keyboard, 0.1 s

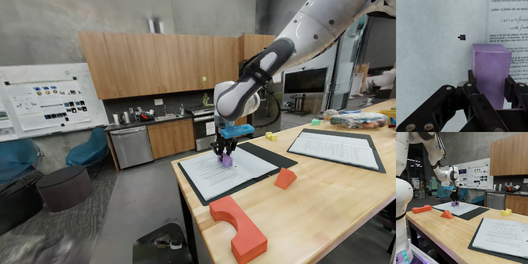R 96 325 580, -3 100 1, -92 -2 -39, 31. Camera 369, -3 30 95, 100 10 0

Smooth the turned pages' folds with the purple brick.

> a6 w14 x31
